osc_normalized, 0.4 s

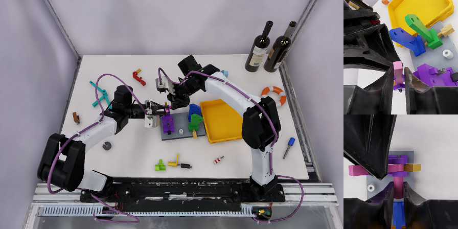R 328 33 157, -8 70 -71, 99 12 0, 13. L 295 57 179, 11 -96 -24, -74 9 -67, 11. Camera -170 12 970, 49 3 -87, 1 -100 -3

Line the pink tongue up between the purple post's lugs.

[-0.010, 0.014, -0.001, 0.000, -0.012, 0.002, 0.36, 0.002, 0.001, 0.007, 0.001, 0.015, 0.003, 0.42]
